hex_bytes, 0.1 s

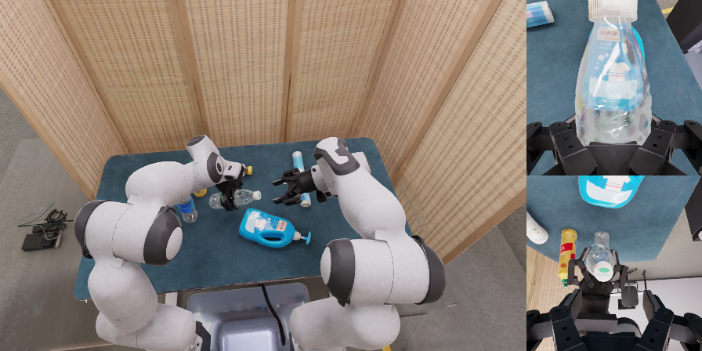R 52 951 595, -85 53 0, -3 -6 -100, 68. L -91 1073 623, 39 90 -19, -25 -10 -96, 51. Camera 1252, 0 82 57, 100 -1 0

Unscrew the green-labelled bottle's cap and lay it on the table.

7F08058C280080080031F7D78387F680581D7BFDE0
